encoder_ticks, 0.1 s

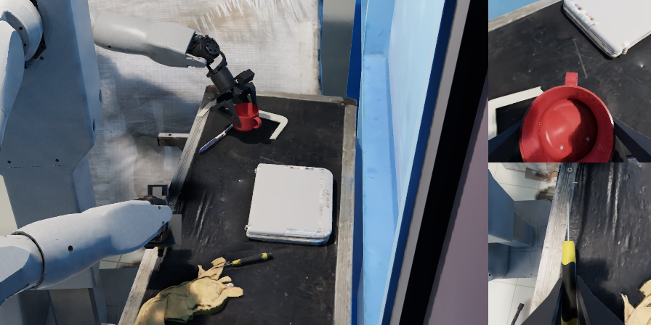R joints -1 -75 48 127 -16 -24 34, 270 -186 66, 3 56 -83, 100 -5 0, 14. L joints -13 48 -8 -110 21 35 31, 492 270 80, 50 -52 -69, -71 -70 0, 74. Camera 384 -1293 1139, 5 79 -62, 100 -7 0
2034,1191,2593,3497,1867,1778,2430,14,1898,2588,1962,800,2291,2443,2405,74

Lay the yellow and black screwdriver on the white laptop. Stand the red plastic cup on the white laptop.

2034,1191,2593,3497,1867,1778,2430,0,1900,2590,1962,800,2292,2444,2408,62
